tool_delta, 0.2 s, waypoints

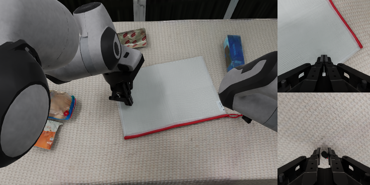R 341 787 282, 0 100 0, -74 0 -67, 16. L -34 798 336, 27 90 -35, -38 -23 -90, 1. Camera 824, 0 91 41, 100 0 0

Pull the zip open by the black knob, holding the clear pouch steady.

R501499500500500500520 L495499513500500500499
